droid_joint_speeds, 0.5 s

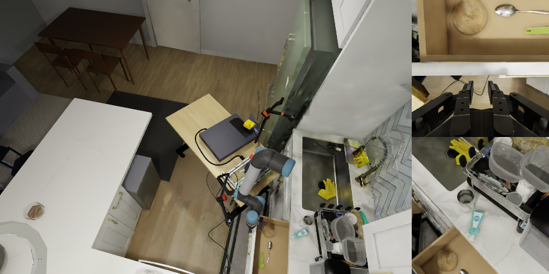R joints -249 -60 124 -152 -83 -107, 326 -379 -59, 10 8 -99, 62 -78 0, 25. Camera 380 -864 1732, -43 34 -84, 61 79 0

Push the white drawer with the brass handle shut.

[0.00, 0.00, 0.00, 0.00, 0.00, 0.00, 0.71]
